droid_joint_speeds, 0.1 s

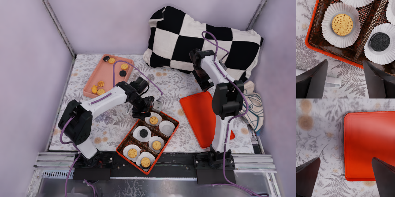R joints 11 120 106 -73 30 82, 413 -281 122, 14 -48 -87, -95 -30 1, 89. L joints -40 96 70 -48 27 57, 232 48 107, -9 -50 -86, -98 20 -1, 58. Camera -180 6 971, 50 2 -86, 1 -100 -2

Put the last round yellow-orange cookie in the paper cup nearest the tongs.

[0.00, 0.00, 0.00, 0.00, 0.00, 0.00, 0.00, 0.33, 0.14, 0.13, 0.12, 0.02, -0.12, 0.36]
